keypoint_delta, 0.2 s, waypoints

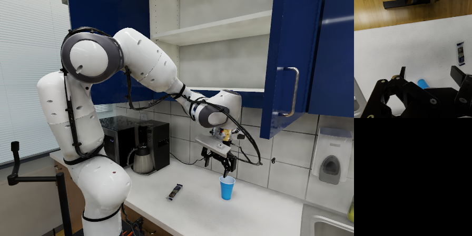R 163 379 697, -9 98 16, -72 -18 67, 87. Camera 696, 0 21 98, 100 0 0

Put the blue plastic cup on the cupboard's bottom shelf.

R534556492529492571504481534
